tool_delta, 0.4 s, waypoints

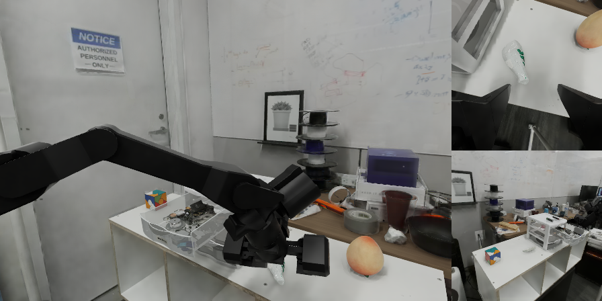R 99 324 433, 33 81 48, 90 -12 -41, 65. Camera 390, -1 19 98, 100 4 0

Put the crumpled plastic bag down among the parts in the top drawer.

R491504510502500497499
